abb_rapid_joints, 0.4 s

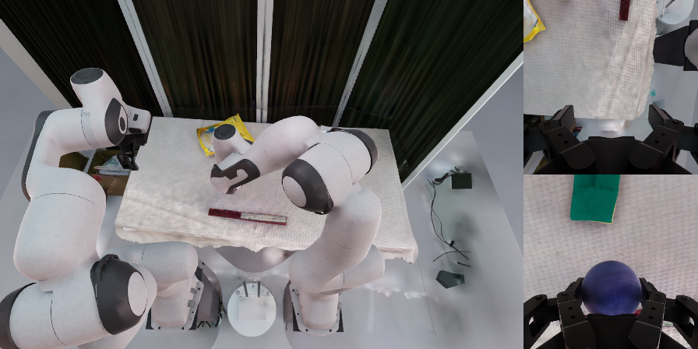R joints 10 13 29 -138 -12 149 18, 384 71 91, 0 1 -100, -25 -97 -1, 58. L joints 6 -39 8 -145 5 106 56, 332 345 353, 0 -1 -100, -100 0 0, 85. Camera -187 -43 1165, 49 0 -87, 1 -100 1
T_ROB_R: MoveAbsJ [9.7,13.2,28.8,-137.5,-12.0,148.7,17.7], vmax, fine, tool0;
T_ROB_R: g_MoveTo 58.3;
T_ROB_L: MoveAbsJ [5.6,-39.4,8.4,-145.2,5.3,106.0,55.6], vmax, fine, tool0;
T_ROB_L: g_MoveTo 84.9;

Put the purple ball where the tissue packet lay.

T_ROB_R: MoveAbsJ [16.0,21.7,26.9,-127.3,-17.3,145.6,25.2], vmax, fine, tool0;
T_ROB_R: g_MoveTo 18.4;
